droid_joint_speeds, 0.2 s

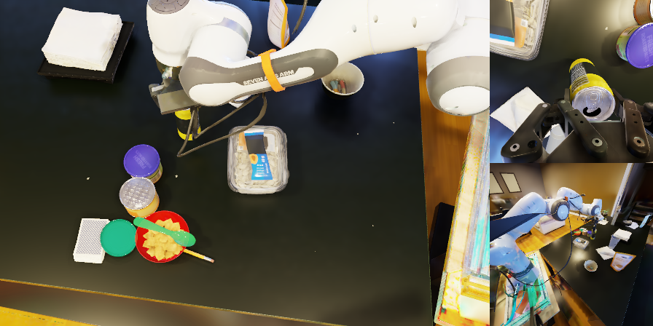R joints 10 59 -2 -54 -2 116 62, 794 106 168, 6 -5 -100, 79 61 2, 58. Camera 463 601 1011, 16 -43 -89, -93 -36 1

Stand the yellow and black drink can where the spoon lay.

[0.00, 0.00, -0.01, -0.02, 0.01, 0.01, 0.00, 0.34]
